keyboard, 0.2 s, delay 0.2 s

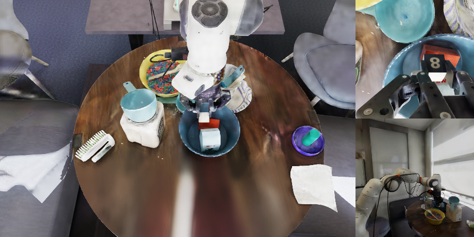R 75 722 380, 4 99 -11, 100 -4 3, 29. Camera 798, 0 89 45, 100 0 0

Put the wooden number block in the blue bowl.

> f5 s1 x29
